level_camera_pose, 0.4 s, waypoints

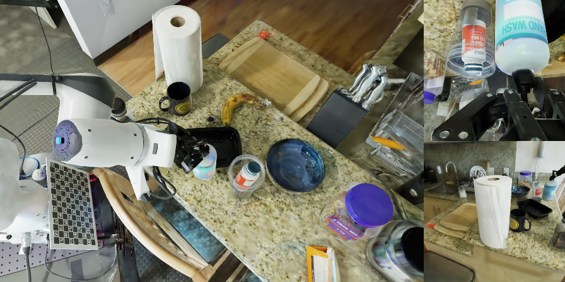R -11 658 320, 63 71 30, -44 1 90, 26. Camera 887, 2 89 46, 100 -2 0
R497664330563571530456501590026

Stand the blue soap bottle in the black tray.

R511665353562571533453500588015
